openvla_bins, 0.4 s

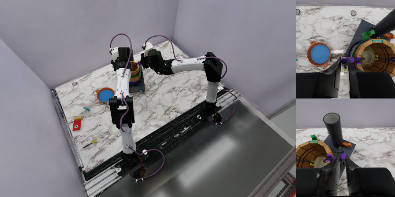R -41 -262 1022, -55 -55 63, 82 -47 31, 13. L -189 -180 973, -45 -22 87, 82 -48 30, 13. Camera 940, 0 -53 -85

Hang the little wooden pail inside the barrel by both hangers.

128 127 127 130 127 129 83 128 127 127 129 127 129 84
